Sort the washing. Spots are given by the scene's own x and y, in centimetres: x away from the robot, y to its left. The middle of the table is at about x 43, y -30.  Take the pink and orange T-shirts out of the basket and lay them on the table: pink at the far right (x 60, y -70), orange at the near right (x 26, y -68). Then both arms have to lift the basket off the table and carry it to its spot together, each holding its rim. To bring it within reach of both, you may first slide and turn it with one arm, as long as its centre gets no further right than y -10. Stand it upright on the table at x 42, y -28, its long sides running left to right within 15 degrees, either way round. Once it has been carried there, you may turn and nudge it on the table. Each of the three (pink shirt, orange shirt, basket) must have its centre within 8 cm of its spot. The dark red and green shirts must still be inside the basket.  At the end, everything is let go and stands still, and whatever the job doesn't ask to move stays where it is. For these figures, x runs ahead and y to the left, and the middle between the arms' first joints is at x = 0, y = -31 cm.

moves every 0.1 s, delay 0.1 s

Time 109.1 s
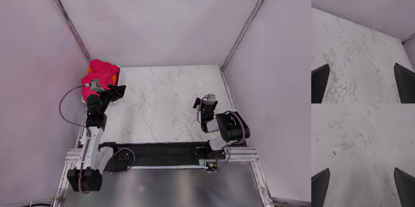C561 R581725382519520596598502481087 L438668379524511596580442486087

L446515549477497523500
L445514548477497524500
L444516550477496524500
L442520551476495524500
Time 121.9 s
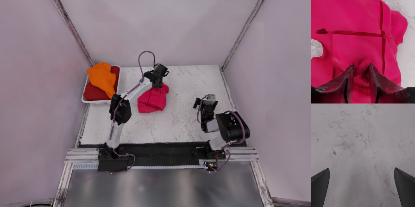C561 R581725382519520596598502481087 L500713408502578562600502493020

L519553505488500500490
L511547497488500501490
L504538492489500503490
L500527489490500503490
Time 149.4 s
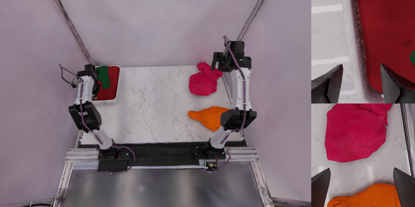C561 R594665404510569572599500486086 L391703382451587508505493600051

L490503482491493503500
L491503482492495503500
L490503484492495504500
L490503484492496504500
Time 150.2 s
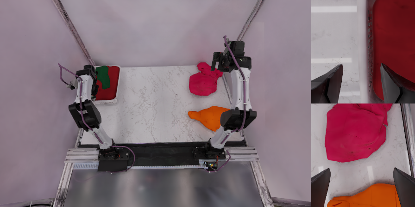C561 R594665404510569572599500486086 L388704378448586500500500600051

hold
hold
hold
L501499501
L501499501
L501499501
L501499501
hold
L501499502
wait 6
L501508502
L500516503500499500500
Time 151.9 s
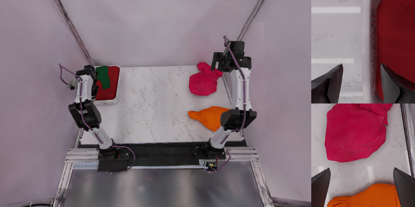C561 R594665404510569572599500486086 L388704378448585500500500600051

L500531503
L501543502
L501548502
L500547504
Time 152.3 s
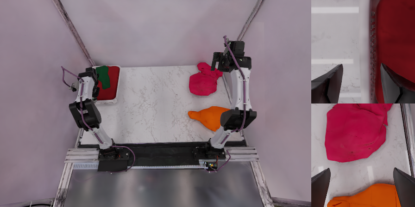C561 R594665404510569572599500486086 L388712378448586498499501600051

L500544506
L500543505
L500536504
L500529503
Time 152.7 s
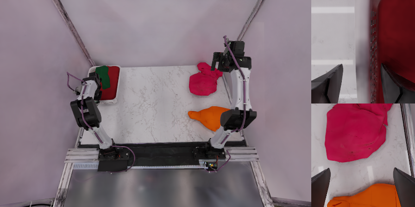C561 R594665404510569572599500486086 L388723379448585499499501600051

L501520501500499500460
L501515499499499500460
L502513497498499500461
L502513493496499499480
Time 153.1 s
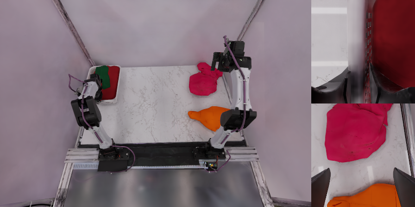C561 R594665404510569572599500486086 L387724382447585502498496600020

L503513491494500499480
L503513489494500499481
R494501499 L503513490494501499490
R488503498 L502512490494500499490
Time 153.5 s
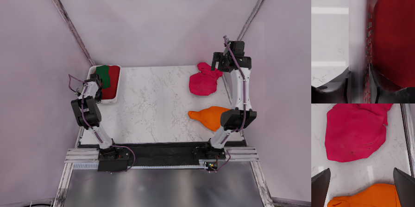C561 R594665404510569572599500486086 L387724382447585503497495600020

R474508495499499500500 L502512490494500499490
R460507492 L502512490494501499490
R448504490502499500495 L502511491494502499490
R446502490503500500495 L502511491494504499490
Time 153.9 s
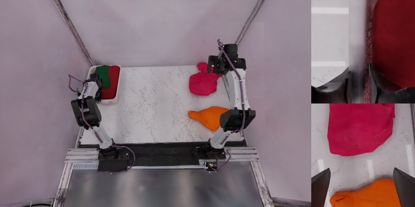C561 R584672401508573568599499490085 L387724382447585503497495600020

R449502491504501500493 L503511492494509500490
R451505492504502500500 L504511492494514500490
R451508492503503500494 L505510493493522500490
R450507493503503500500 L506509496493528499490
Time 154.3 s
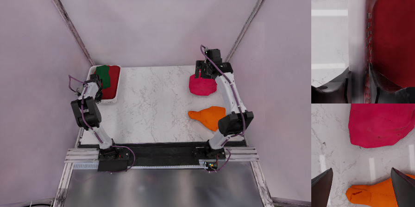C561 R566676397505574567600498494078 L386724382445583507502493600020

R450506493503503501494 L508509496491534498490
R451507493503503501500 L510509495490537498490
R452510492502504501494 L513508494489540498490
R451513493502504500500 L515508492488542498490
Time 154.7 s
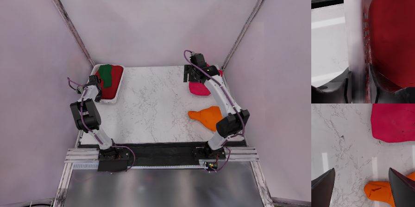C561 R549678393503573568600499497072 L385724385445581521523490597020

R450517494501504500495 L517507491487544498490
R450522495499504499500 L517507490487545498490
R450525495498504499495 L517506490487545499490
R450522495499503499500 L517506489487545500490
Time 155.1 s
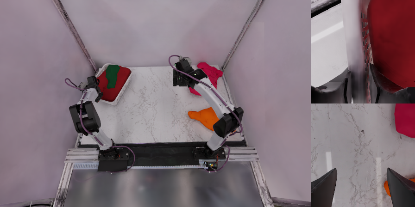C561 R532684390501574567600499499067 L386724387453581535550492586021

R449516495500503500494 L517505490488545500490
R448510495502503500500 L516505490489545501490
R448509494502503500494 L515504490490545501490
R449512492501503499500 L515503490491544502490
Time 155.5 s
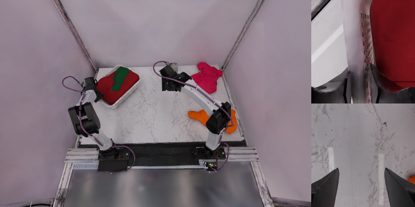C561 R515690387499575566600500501061 L388724388466582546574494567021

R451515491500503498494 L515503490491544503490
R451515492499503498500 L514502491492544503490
R452515491499503498494 L513502491493543503490
R452516490499503498500 L512501492494543503490
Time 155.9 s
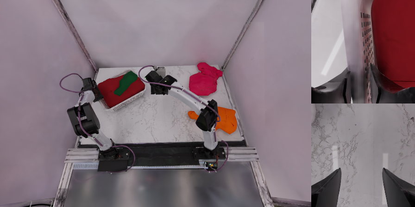C561 R497694384497576565600501503055 L391724389481583553591495541022

R458516489499503497495 L510501492494539504490
R463515489499502497500 L508500493495535504490
R475512491500503496500 L507501494496529504490
R486508493500503496500 L505501496497524504490
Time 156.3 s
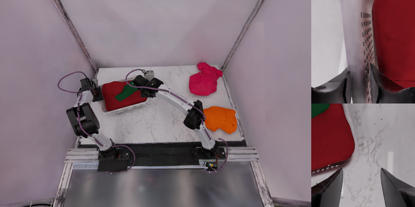C561 R482699381496577564600502504051 L393724388495584554599495516022

R497504496501503496500 L502500497497517503490
R503502498501503496500 L500500497498513504490
R505501499501503496500 L499500497498511504490
R504501499501502496500 L499500497498509504490
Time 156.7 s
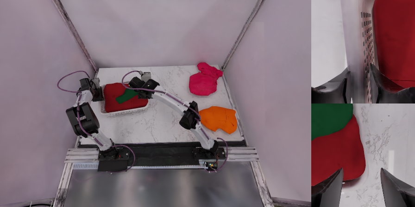C561 R480700380497577564600502503051 L394724388500584554600495508022

R503501499501502496500 L499500497498509504490
R503502500502502496500 L498500497498508504490
R503503499501502496500 L498500498498507503490
R502503498 L497500499499505503490
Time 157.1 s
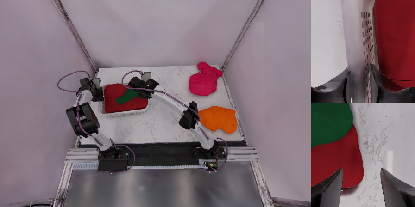C561 R481700380500577564600499501051 L395724387502585552600496503022

L497500500500503503490
L497500500
L497500501
R499498501 L497500501
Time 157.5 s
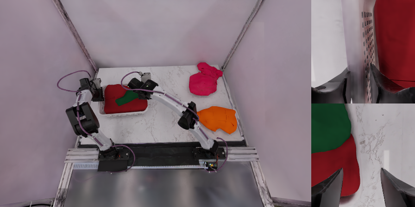C561 R481700380502576564600497501051 L395724387503585552600497501022

R499498501 L497500501
L497500501
L497500501
L497500501
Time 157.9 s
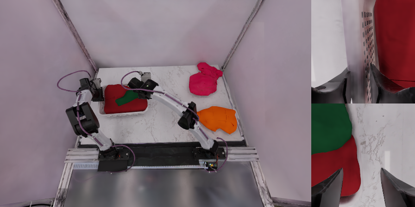C561 R481700380501576565600498501051 L395724387503585552600497501022

L497500501
L497500501
L497500501
L497500501
L497500501
L497500501
R498511503498497500500 L497500501
R497522505497495500500 L497500501
R495540508495492501495 L497500500
R492550510493490502495 L497500501
R490541511496491505500 L497500501
R488528513500493509500 L497500501
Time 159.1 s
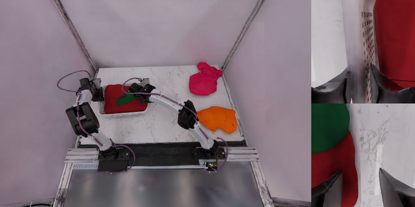C561 R481718380502581558599492507047 L395724387503585552600497501022

R488526509502495508500 L497500501
R488525505502496508500 L497500501
R490523505502498506500 L497500500
R490525504501499505500 L497500500
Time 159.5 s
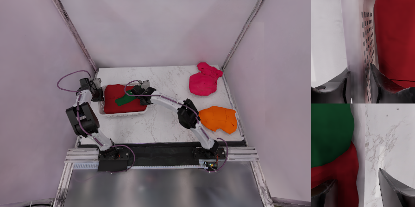C561 R480724381498580560599495511046 L395724387502585552600497500022

R491524504500499505460 L497500500
R493522504499500504460 L498500500
R498521504499500502466 L498500500
R500500500500500500500
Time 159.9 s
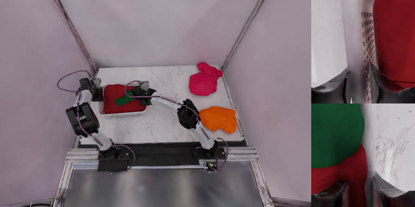C561 R477724382493579561599501510023 L394724387502585552600498500022

R500500500
R498500498
R500501500500499500514
R500501500500499499478
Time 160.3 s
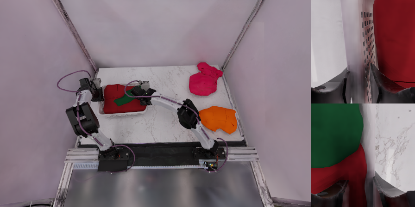C561 R477724382493579561600501509023 L394724387502585552600498500022

R501501500500499499477
R500500501500499499478
hold
hold
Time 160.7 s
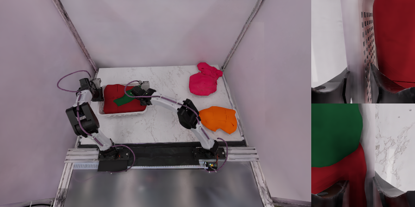C561 R477724382493579560600502509023 L394724387501585552600498500022

hold
hold
hold
hold
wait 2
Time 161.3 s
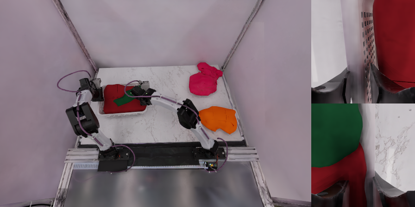C561 R477724382493580560600501509023 L394724387501585552600498500022

R501495501 L500495500
R501490500 L500490500
R501477500 L501476501
R503464500 L503463501
R510455501 L510453504
R519450504503500500490 L518447509
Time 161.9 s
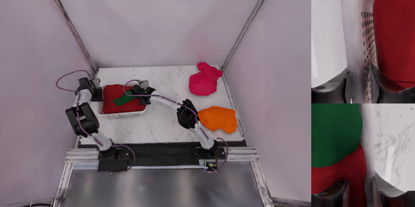C561 R476721381493581558599501510023 L393721386500587549600499502023

R533455506504501500490 L533451513504501499490
R546457506504501499490 L547455515505502498490
R562460507504502498490 L564461517506502496490
R569463510506501499490 L571464519507502496490
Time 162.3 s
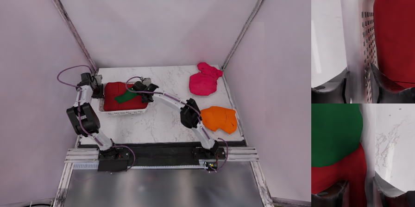C561 R484716382494583556600501508023 L402716388500589546600501499023

R571468513507501500490 L572465521508501497490
R570472515508500501490 L572467522508500498490
R568473516508500501490 L569467522508499498490
R567475516508500501490 L568471522507498497490
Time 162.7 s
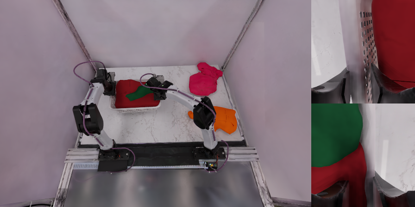C561 R506713384496583555600501505023 L423713393502588548600501494024

R566478515507500501490 L567477521506498497490
R566482513507500500490 L567483521504497496490
R558489510506500500490 L559491517503497496490
R549493508507499500490 L551495515503496496490
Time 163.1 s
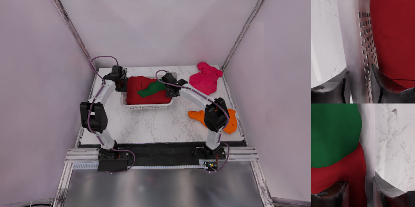C561 R527713388498583555600501503023 L445713399503587549600502490024

R535501507507499500490 L536503512503495496490
R525507507508499501490 L527508511504495497490
R516510507508498500490 L517513511504495496490
R510513506508498500490 L511517509504495496490
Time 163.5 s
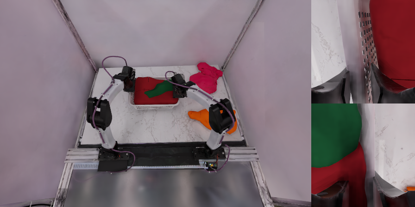C561 R534720389497584555600503502023 L451718400502587549599503490024

R507510505508498499490 L508516508504495495490
R506508506508499499490 L507514509504495495490
R506504505507499499490 L507509509504495495490
R506504503505500499490 L507507506502496496490
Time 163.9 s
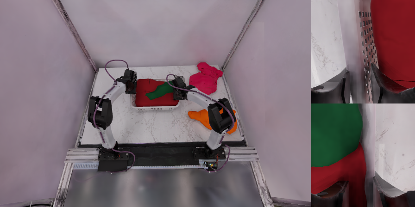C561 R534724390496581558600502504023 L452724401502586551600503491024

R506502501503500500490 L506504503501496496490
R506501500 L506503502500496496490
R506501499502500500528 L506503502500496496526
R506501499502500499528 L506502502500496496526
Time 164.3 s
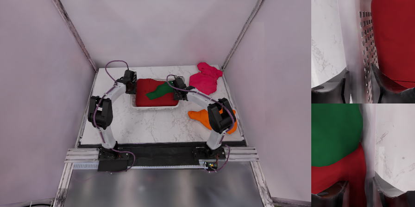C561 R534725391496581559600502505023 L452724401502585552600503491025

R506501499502501500526 L506502502500496496525
R500500498502503503500 L512499503500494491500
R499499498501503504500 L514497503500494489500
R499498497500503504500 L514495503501494489500
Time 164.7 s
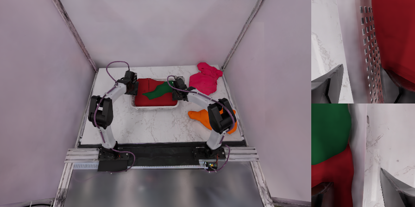C561 R536725391497579561600499507049 L450726401498586551599508489049

R499498497500503503500 L513495503501494490500
R499498497499503503500 L511495503501494491500
R499498498 L509495504501495493500
R499498498 L506495504501496495500
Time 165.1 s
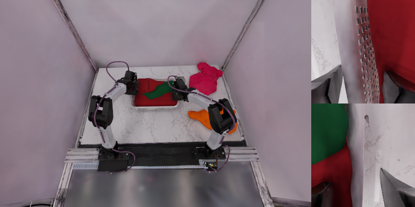C561 R536725391497579561600501504049 L452726401502586551600503492049

R498498499 L504496503501498497500
R498498499
R498498499
R499498500
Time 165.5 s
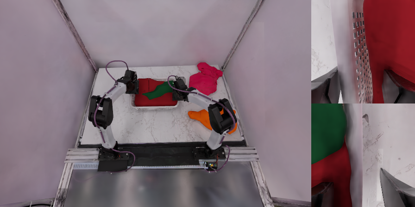C561 R536725390497579561600501503049 L453725402503585552600500495049

R499498500
R499498500
R499498500
R499498501
